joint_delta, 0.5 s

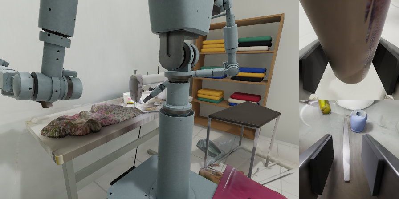R joints 85 -68 -108 -95 25 34 -8, 420 -240 32, 70 30 -65, 40 -92 1, 32. L joints -98 -78 87 -85 -64 62 67, 618 357 120, 55 -66 -51, -77 -64 0, 49. Camera -337 578 343, 63 -73 -26, -75 -66 0

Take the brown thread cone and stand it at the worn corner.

R496500500498498504500499 L444503484694429470658476
